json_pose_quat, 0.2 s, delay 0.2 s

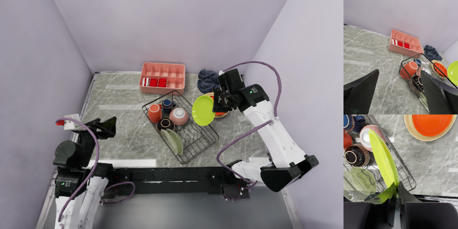R 261 -205 267, 54 9 -84, 2 -100 -9, 6. L 184 271 303, 99 -12 3, -12 -90 41, 86. Camera -126 10 857, 51 -2 -86, -1 -100 2
{"right": {"position": [0.261, -0.205, 0.267], "rotation": [0.047, -0.958, 0.005, -0.282], "gripper": 0.006}, "left": {"position": [0.184, 0.271, 0.303], "rotation": [0.192, 0.689, 0.105, 0.691], "gripper": 0.086}}

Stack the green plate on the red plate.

{"right": {"position": [0.313, -0.235, 0.270], "rotation": [0.169, -0.908, 0.155, -0.351], "gripper": 0.000}, "left": {"rotation": [0.191, 0.688, 0.104, 0.692]}}
